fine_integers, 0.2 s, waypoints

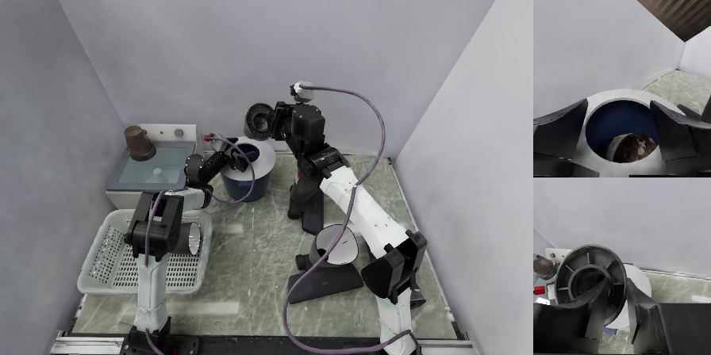R 539 35 390, 93 37 -8, 34 -91 -26, 24. L 595 139 219, 72 -64 26, -66 -75 -3, 87. Camera -60 33 867, 63 2 -78, 6 -100 2
53857,3500,39007,-20336,-1174,-17888,2350,59452,13933,21908,15224,-6005,20087,8700

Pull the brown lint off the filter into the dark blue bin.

53850,3496,38971,-20336,-1174,-17888,0,59492,14026,22248,15096,-6031,20227,8700
